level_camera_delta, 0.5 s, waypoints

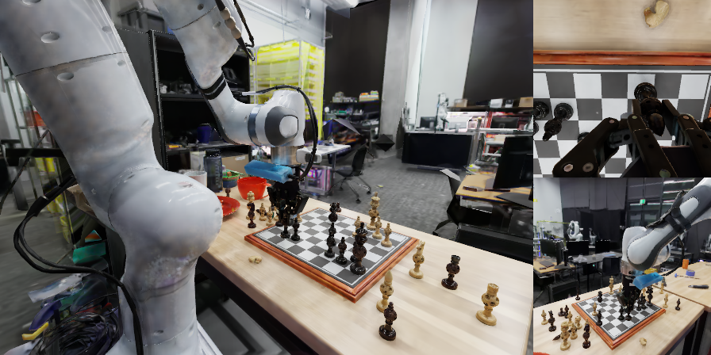R 54 292 674, 0 100 0, -68 0 73, 25. Camera 387, 0 24 97, 100 0 0

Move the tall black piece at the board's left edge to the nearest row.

R500520501500500500475
